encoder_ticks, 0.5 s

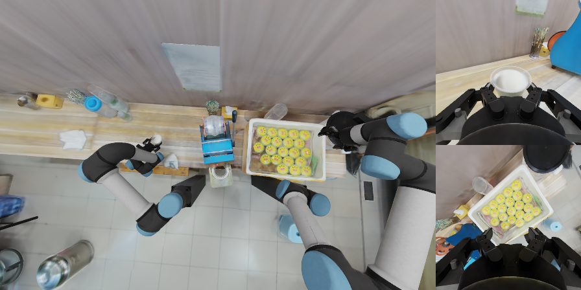R joints -204 -117 115 -89 -90 18, 330 -399 617, 3 0 -100, -68 -74 -2, 85. L joints -138 -12 110 -218 -154 56, 430 673 124, 77 -52 -38, -55 -83 1, 75. Camera 215 137 1280, 15 1 -99, 0 -100 -1
-276,712,3356,1038,1029,2258,85,480,1908,3299,-435,296,2688,75

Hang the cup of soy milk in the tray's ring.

-276,712,3356,1038,1029,2258,85,467,1871,3324,-570,353,2528,75
